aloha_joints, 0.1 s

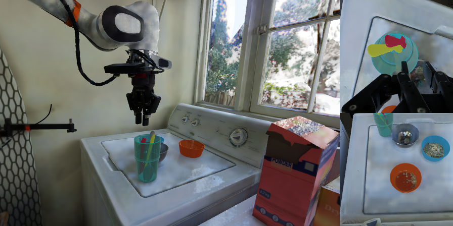R joints 5 -13 -2 -122 -2 110 -15, 491 17 199, 0 -2 -100, -32 95 -2, 25. Camera 252 -489 326, 56 81 -17, 83 -56 6
[0.087, -0.220, -0.039, -2.130, -0.035, 1.923, -0.265, 0.30]

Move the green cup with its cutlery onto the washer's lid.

[0.093, -0.250, -0.034, -2.197, -0.027, 1.988, -0.264, 0.29]
